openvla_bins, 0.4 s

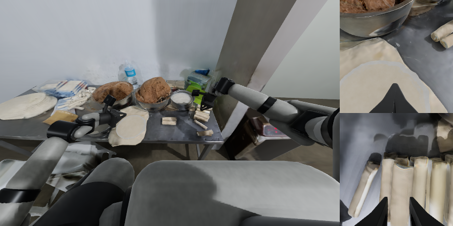R 213 -30 663, -23 59 77, 35 -69 63, 20. L -251 11 555, 51 -13 85, 81 42 -42, 0. Base. Camera 565, 0 -69 -72

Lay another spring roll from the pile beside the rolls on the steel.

146 136 135 126 129 131 55 128 128 128 128 128 128 0 128 128 128
